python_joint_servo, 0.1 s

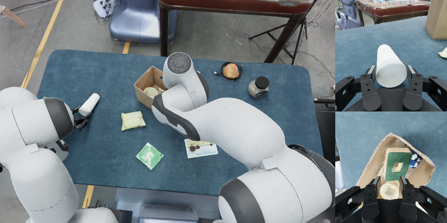R joints 8 9 17 -126 -12 149 79, 551 5 210, 26 5 -96, -96 -1 -26, 36. L joints 9 30 29 -141 -112 107 117, 477 421 47, 80 -43 -42, -47 -88 0, 52. Camera 66 -10 1087, 40 3 -92, 10 -100 1
right.servo_j([0.141, 0.149, 0.302, -2.204, -0.216, 2.597, 1.382])
right.gripper.move(0.036)
left.servo_j([0.162, 0.522, 0.509, -2.467, -1.955, 1.866, 2.043])
left.gripper.move(0.052)

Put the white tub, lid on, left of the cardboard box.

right.servo_j([0.150, 0.173, 0.294, -2.202, -0.249, 2.618, 1.409])
left.servo_j([0.169, 0.542, 0.499, -2.457, -1.971, 1.849, 2.058])
left.gripper.move(0.012)
